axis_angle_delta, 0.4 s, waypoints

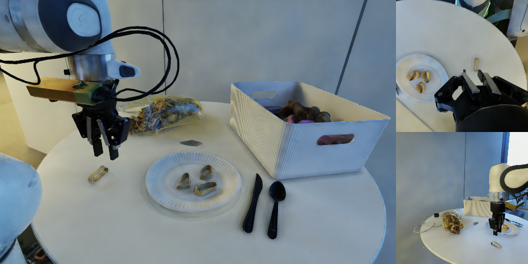R 268 5 70, -5 -4 -100, -6 100 -4, 40. Camera -62 -355 346, 83 33 -44, 39 -92 4

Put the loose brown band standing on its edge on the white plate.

position: -1.2 2.3 -5.1; rotation: 0.92 0.38 0.07 2.7; gripper: 4.0
